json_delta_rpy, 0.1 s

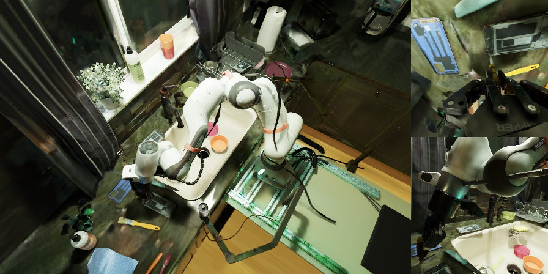R 584 -381 91, 40 -5 -92, 1 100 -4, 19. Camera 652 64 1182, -41 -32 -85, -62 79 0

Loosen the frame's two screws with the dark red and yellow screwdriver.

{"arm": {"position": {"x": 0.1, "y": -0.7, "z": 0.0}, "rotation": {"roll": 0.0, "pitch": 0.0, "yaw": 3.8}, "grip": 0.00}}
